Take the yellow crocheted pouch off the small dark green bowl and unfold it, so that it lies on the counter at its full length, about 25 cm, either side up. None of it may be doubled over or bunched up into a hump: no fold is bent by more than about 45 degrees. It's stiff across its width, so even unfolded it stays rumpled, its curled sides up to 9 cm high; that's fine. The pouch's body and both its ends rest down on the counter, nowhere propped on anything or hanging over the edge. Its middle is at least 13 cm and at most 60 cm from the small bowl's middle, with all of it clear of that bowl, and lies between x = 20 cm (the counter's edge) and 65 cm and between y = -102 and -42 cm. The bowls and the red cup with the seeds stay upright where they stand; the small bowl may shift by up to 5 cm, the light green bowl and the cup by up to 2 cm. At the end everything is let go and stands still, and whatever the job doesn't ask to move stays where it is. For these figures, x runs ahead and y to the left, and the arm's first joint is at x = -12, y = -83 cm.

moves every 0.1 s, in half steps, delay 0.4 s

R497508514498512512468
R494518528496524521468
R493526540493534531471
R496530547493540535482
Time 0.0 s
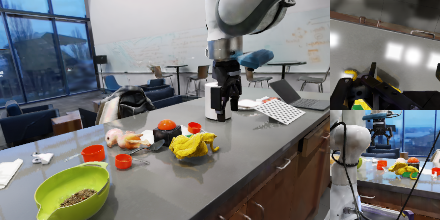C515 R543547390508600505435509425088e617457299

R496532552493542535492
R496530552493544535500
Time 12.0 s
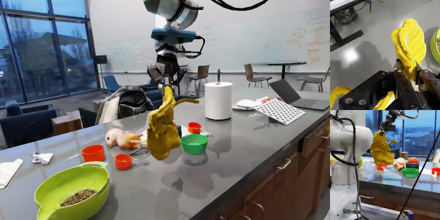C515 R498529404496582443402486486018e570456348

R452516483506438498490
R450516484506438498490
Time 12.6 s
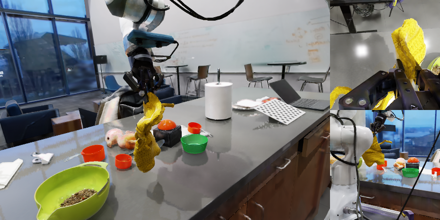C515 R485531394520583447416486447018e556462349

R436530481504464498490
R440540482503478501490
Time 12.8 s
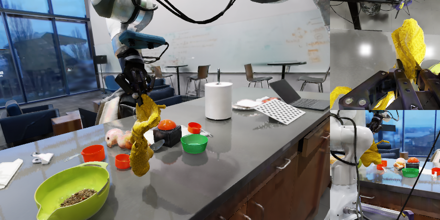C515 R481532390527583451425486436018e551465349

R446548484503484501490
R486552504499490509490
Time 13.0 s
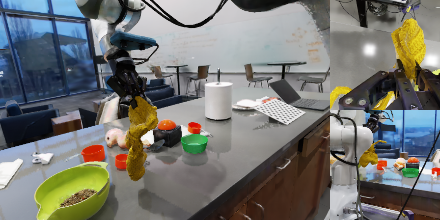C515 R477533387534583455434487426018e547468349

R522554521498494516490
R554556536495496524490
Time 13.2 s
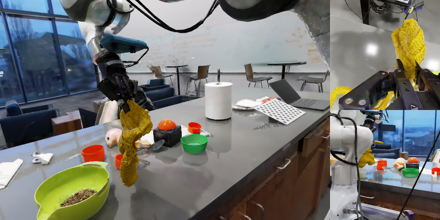C515 R472535384537583458439487422018e543472349

R579554539492496527490
R589546532490496528490
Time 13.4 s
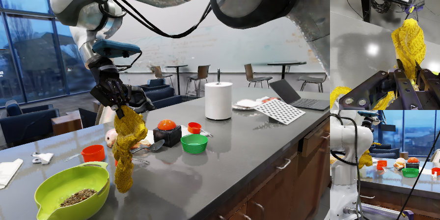C515 R468538381539582459442488420018e540474348

R593550526489496531490
R591556521490496534490
